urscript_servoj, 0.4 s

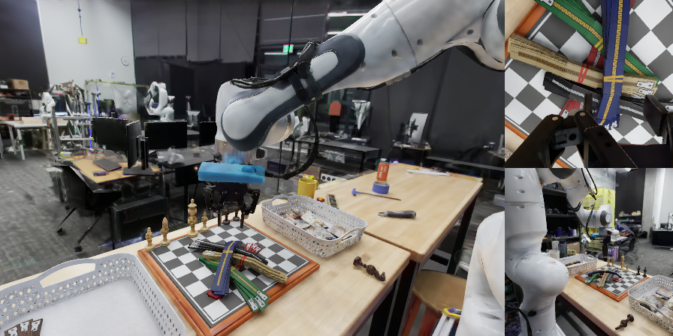R joints 11 -3 5 -127 -1 125 62, 503 137 151, -1 -1 -100, 72 69 -1, 50. Camera 58 498 443, 70 -67 -24, -68 -73 6
servoj([0.1906, -0.0515, 0.0793, -2.2154, -0.0094, 2.1864, 1.0851])
rq_move(103)

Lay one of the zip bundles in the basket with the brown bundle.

servoj([0.1969, -0.0327, 0.0796, -2.2090, -0.0091, 2.2068, 1.1048])
rq_move(102)
